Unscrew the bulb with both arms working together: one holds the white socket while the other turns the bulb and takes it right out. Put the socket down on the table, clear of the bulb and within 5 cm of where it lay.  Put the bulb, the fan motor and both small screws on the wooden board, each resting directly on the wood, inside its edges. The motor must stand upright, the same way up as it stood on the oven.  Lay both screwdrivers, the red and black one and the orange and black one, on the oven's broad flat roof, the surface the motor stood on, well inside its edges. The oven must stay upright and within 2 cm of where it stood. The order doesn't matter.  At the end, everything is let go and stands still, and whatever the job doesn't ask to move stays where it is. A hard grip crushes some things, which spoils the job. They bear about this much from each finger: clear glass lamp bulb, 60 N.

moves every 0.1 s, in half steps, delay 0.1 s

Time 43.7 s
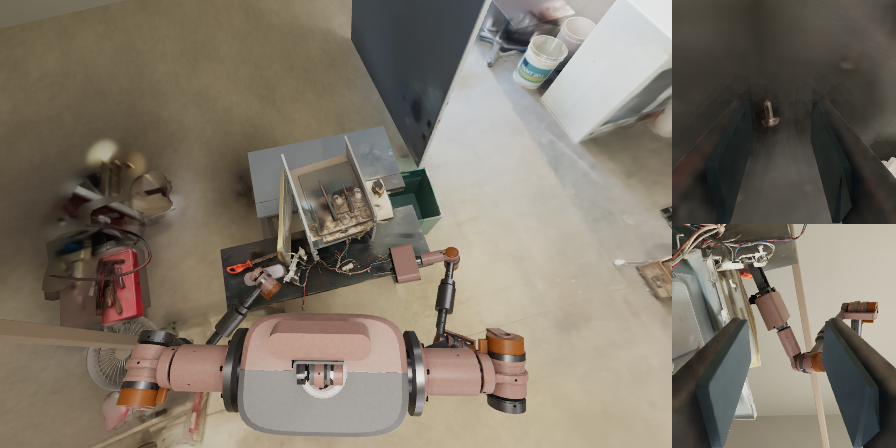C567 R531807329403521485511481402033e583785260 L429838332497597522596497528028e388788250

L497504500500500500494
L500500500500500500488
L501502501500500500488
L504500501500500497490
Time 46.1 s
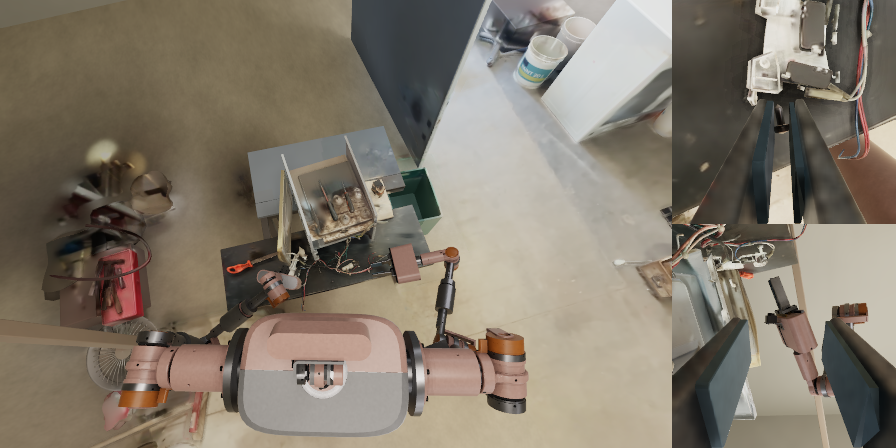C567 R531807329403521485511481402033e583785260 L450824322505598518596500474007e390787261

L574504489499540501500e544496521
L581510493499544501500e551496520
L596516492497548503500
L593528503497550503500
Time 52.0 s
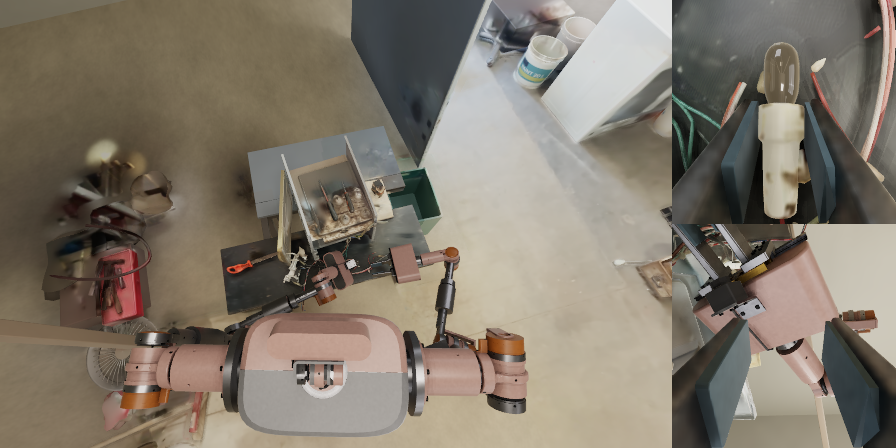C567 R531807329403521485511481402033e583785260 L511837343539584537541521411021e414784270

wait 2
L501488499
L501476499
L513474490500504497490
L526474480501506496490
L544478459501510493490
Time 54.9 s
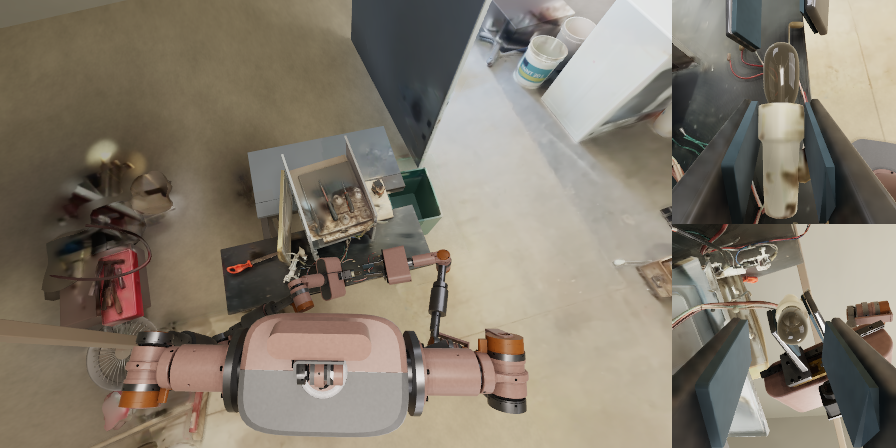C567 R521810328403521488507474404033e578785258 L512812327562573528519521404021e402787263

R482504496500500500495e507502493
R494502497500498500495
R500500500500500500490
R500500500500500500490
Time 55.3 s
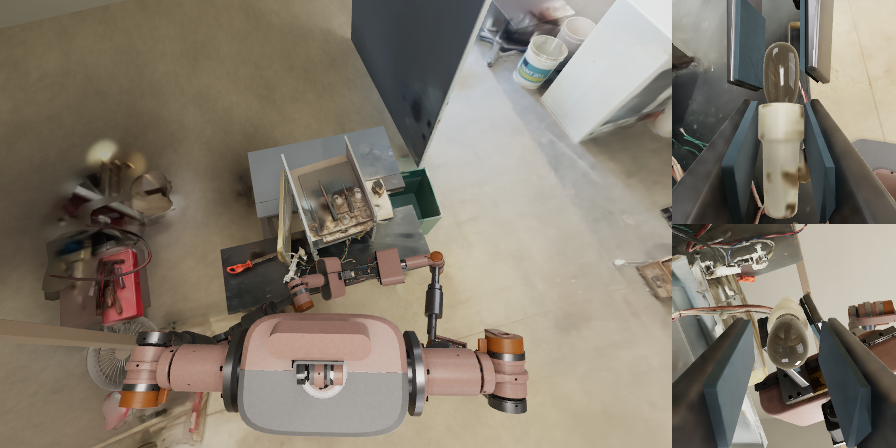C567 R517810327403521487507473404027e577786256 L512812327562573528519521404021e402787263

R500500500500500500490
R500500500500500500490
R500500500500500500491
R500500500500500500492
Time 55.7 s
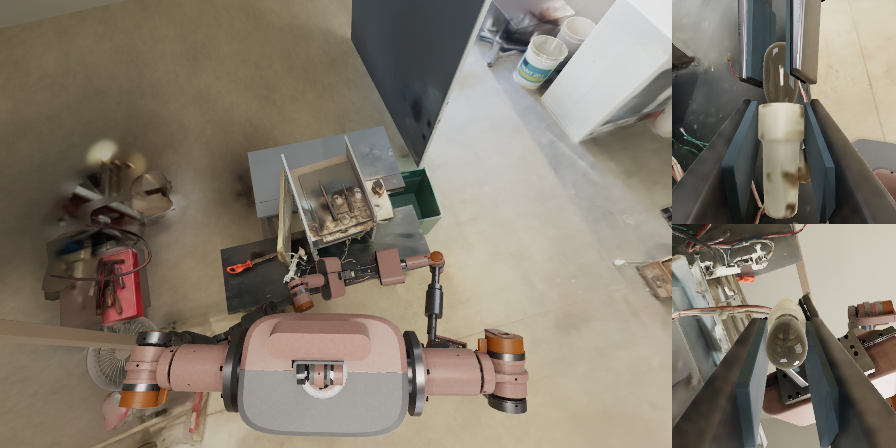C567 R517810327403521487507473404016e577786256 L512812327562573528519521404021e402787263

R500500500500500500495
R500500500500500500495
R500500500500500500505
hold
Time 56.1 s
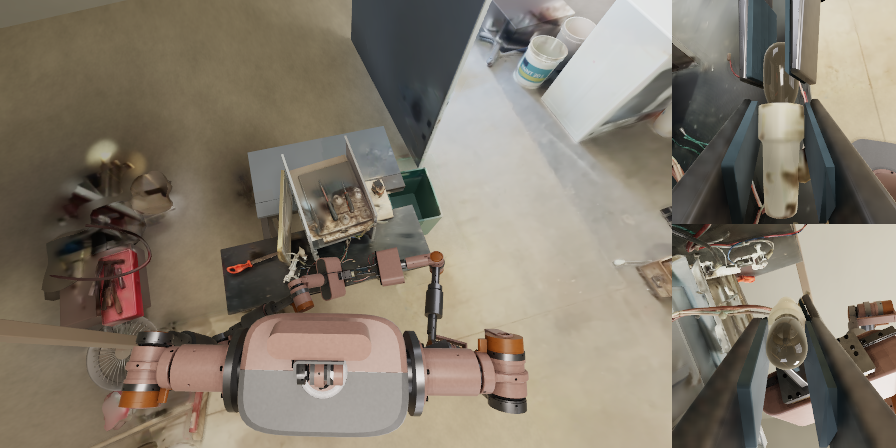C567 R517810327403521487507473404016e577786256 L512812327562573528519521404021e402787263

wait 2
R500500500510498501500
R500500500520496503500
R500500500544490504500
R501500501564486507500
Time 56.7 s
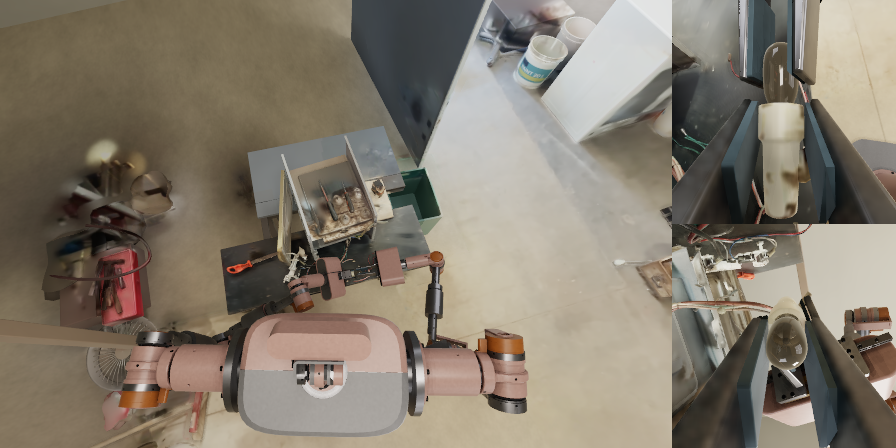C567 R517810327403521487510486402016e578786256 L512811327562573528519521404021e402787263

R501500501581484510500
R500502500595480513500e534504494
R500502500599480512500e535504496
R503504497598480510500
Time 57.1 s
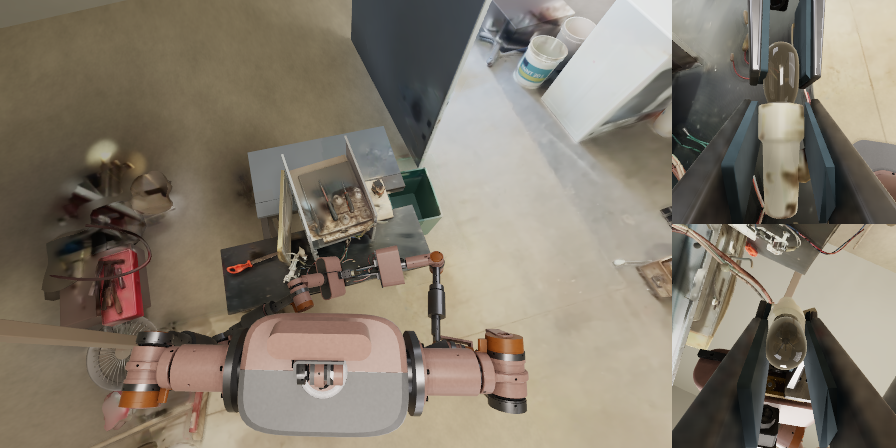C567 R517810327403520488521549415016e582786255 L512811327562573528519521404021e402787263

R501502499599480512500
R503502500599478512500
R503500500596478512500
R501500501598480513500
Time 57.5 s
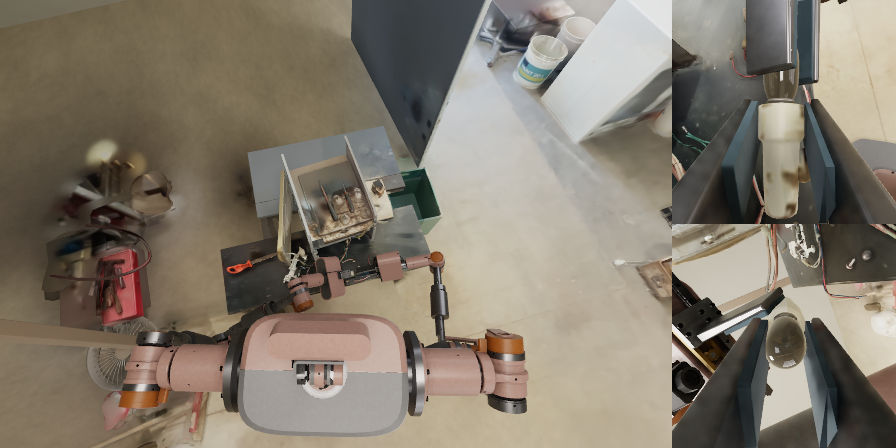C567 R517810327403521487523594476016e587787255 L512812327562573528519521404021e402787263

R500500500599480512500
R500500500598480513500
R500500500598480513500
R501500499598480513500
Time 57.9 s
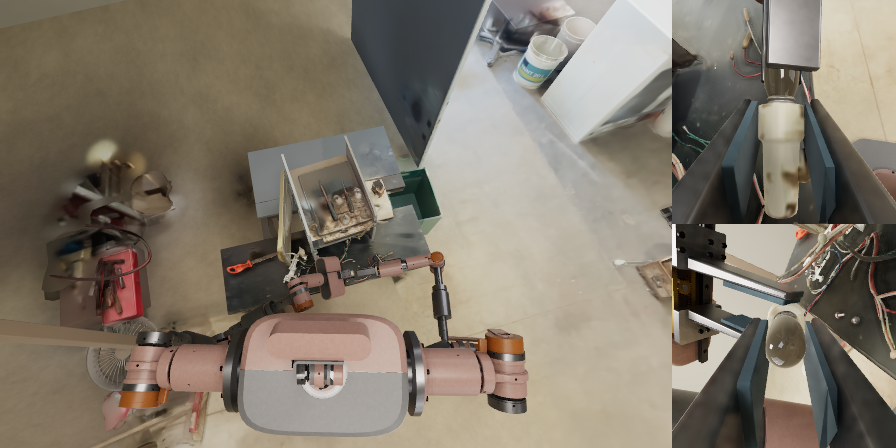C567 R517810327403520488511585551016e590787255 L511812327562573528519521404021e402787263

R500500500589480510500
R500500500581482510500
R506498500558488507500
R508498500533494504500
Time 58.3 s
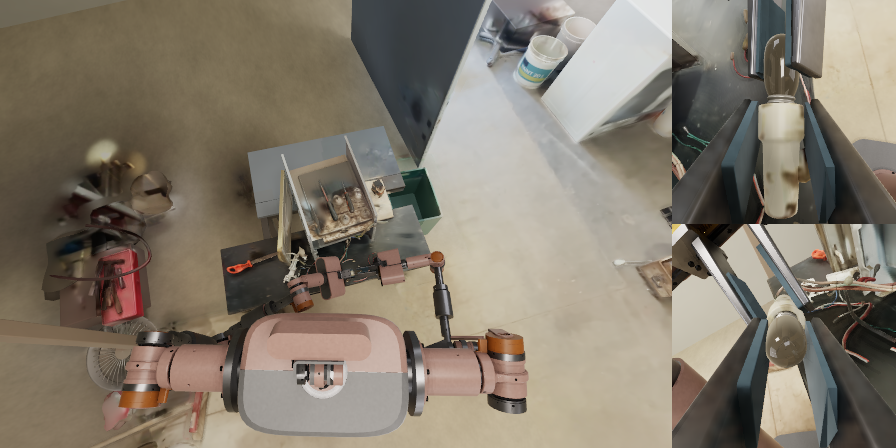C567 R517810327403520488496538593016e592786255 L512811327562573528519521404021e402787263

R516496501516496501500
R523496503
R516498501
R506500500
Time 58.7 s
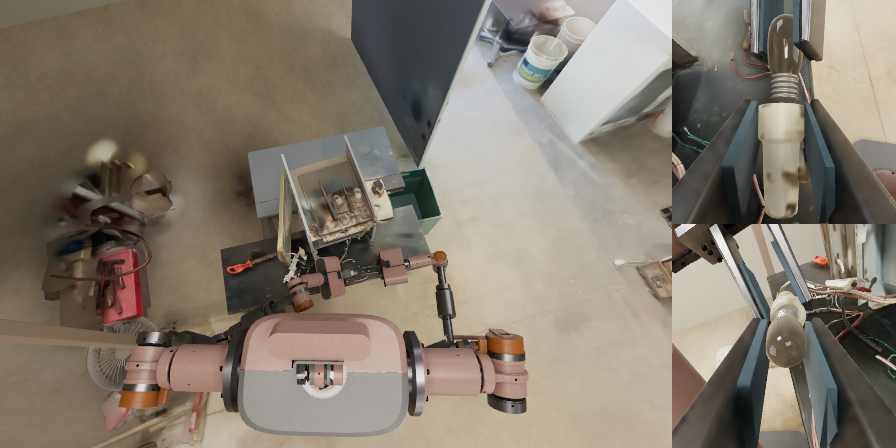C567 R520809327403521487493527596016e594786255 L512811327562573528519521404021e402787263

hold
hold
R514496503
R527494504
R549500524501512499500
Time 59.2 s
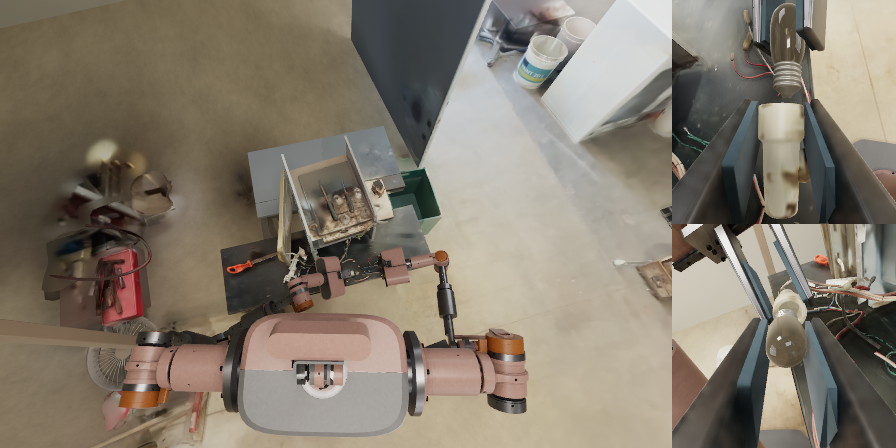C567 R522809327403521487493527596016e595786255 L512811327562573528519521404021e402787263

R562504543506522497500
R579514568509530494500
R587524588509536494500
R584530602510540493500
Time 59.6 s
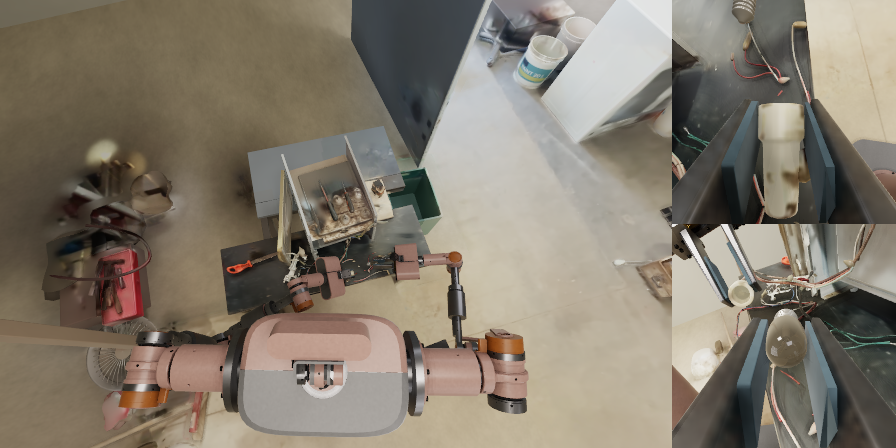C567 R535810338403523504509523597016e600786255 L512811327562573528519521404021e402787263

R576534608510540493500
R558534606509536494500
R543532603507534496500
R529534612509536494500
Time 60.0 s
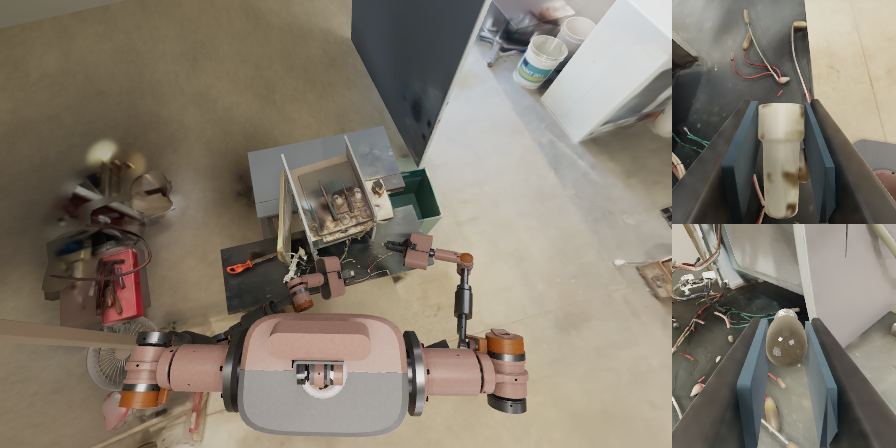C567 R550817360409527532536515592016e601785257 L512811327562573528519521404021e402787263

R521536623510538493500
R505530616510536496500
R494522605508532497500
R474518596506530497500
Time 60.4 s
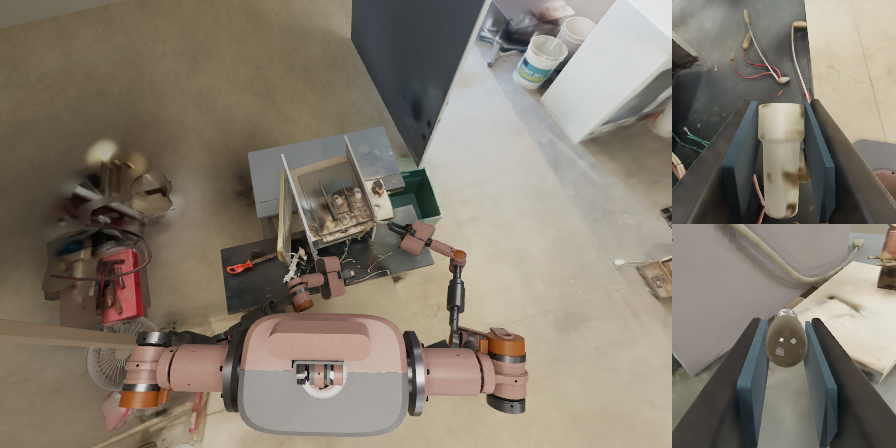C567 R554824384422527556559506580016e594784264 L512811327562573528519521404021e402787263

R457512596507530496500
R453514575506524497500
R456518555504520499500
R470522535501510499500
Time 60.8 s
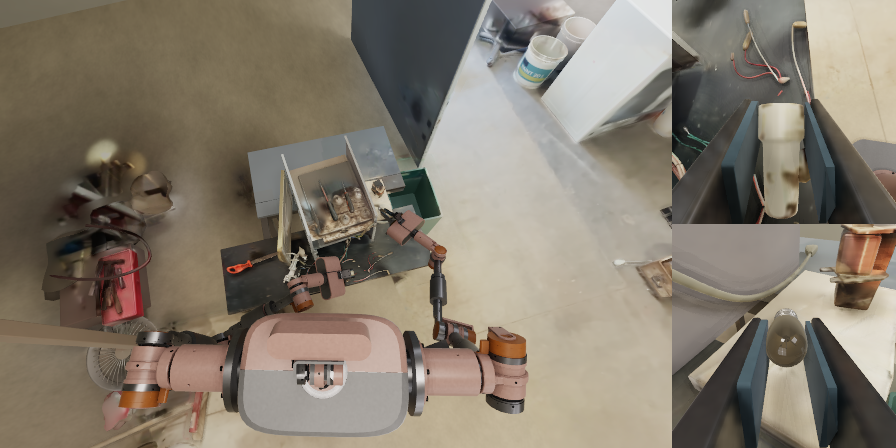C567 R547827401435527571574500568016e583783270 L512811327562573528519521404021e402787263

R480522520
R491512508
R497504503
hold
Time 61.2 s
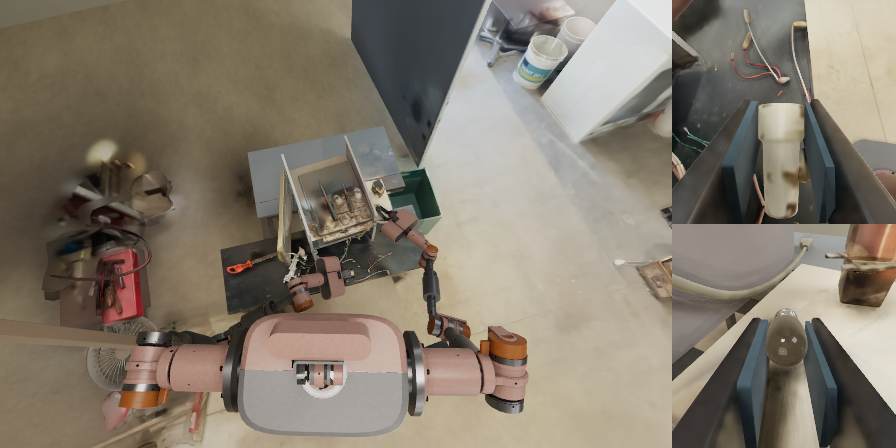C567 R544831405437527573575499566016e580781274 L512811327562573528519521404021e402787263

hold
hold
R500500500500500500514
R500500500500500500513
hold
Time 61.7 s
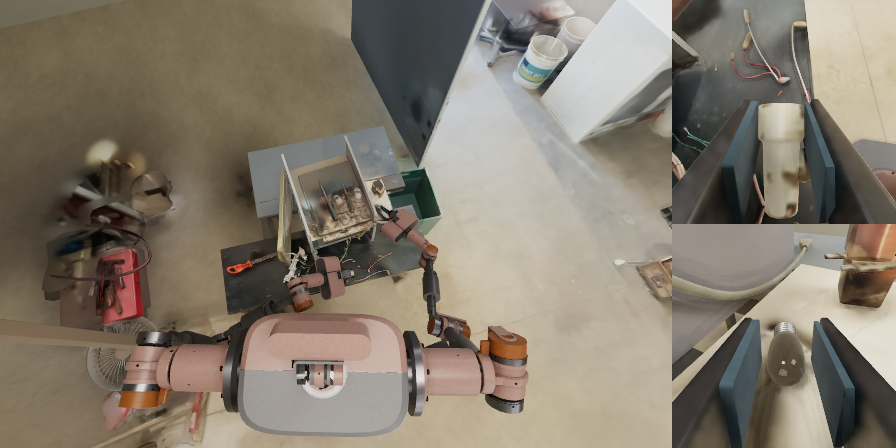C567 R544831405437527573576499566026e580781274 L512811327562573528519521404021e402787263

hold
hold
hold
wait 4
L504504490
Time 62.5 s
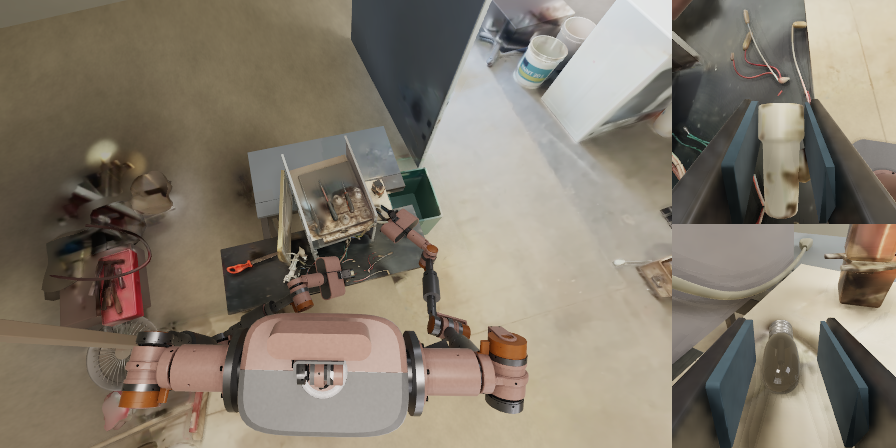C567 R544831405437527573576499566029e580781274 L512811327562573528519521404021e402787263

L509506477500498503490
L523516461499494507490
L534526452499490507490e554502435
L543540458497490506490e557498435
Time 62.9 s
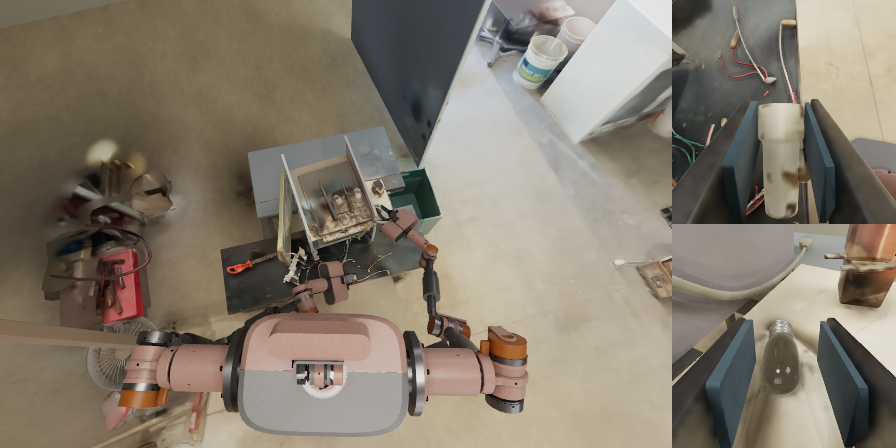C567 R544831405437527573576499566029e580781274 L515813322559575530522521405021e406787259

L544548470496490507490
L537552492497490508490
L531550506497492506490
L513544524497492506490
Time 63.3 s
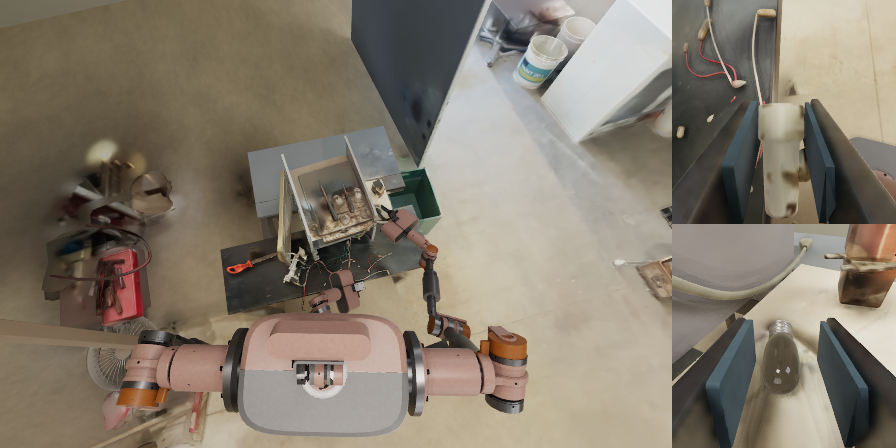C567 R544831405437527573576499566029e580781274 L523822319553578533527521406021e416786251

L497536540497490506490
L474526565497488508490
L459520583497486511490
L449516585497486511490
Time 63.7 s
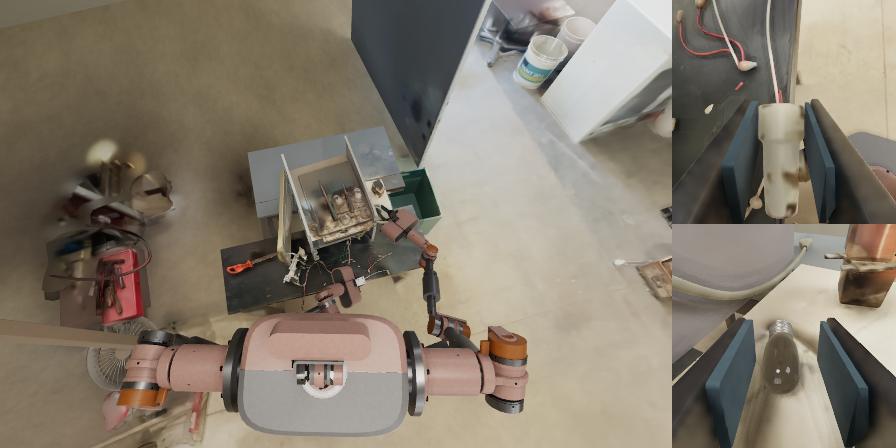C567 R544831405437527573576499566029e580781274 L520830327547581535533520408021e419785255

L449510582497486508490e486494568
L462516558499490507490e477496559
L474524539500494506490
L487528518
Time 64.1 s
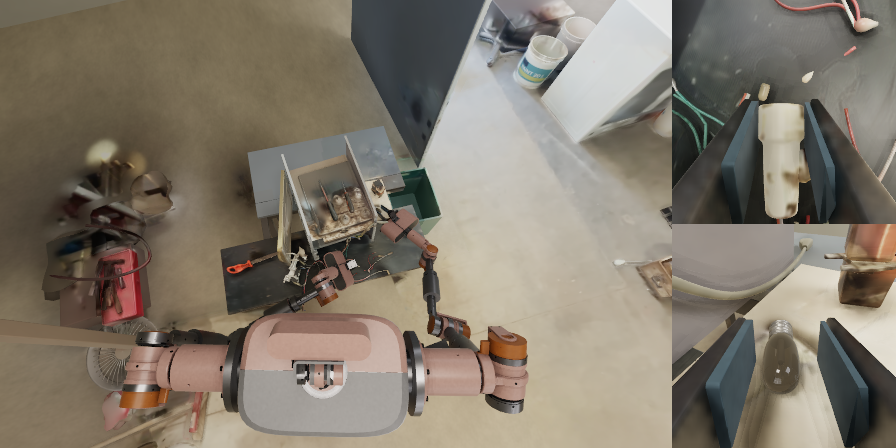C567 R544831405437527573576499566029e580781274 L512832342539584537540521411021e417784265

L496530504
L499518501e487500515
L499506501e487500515
hold
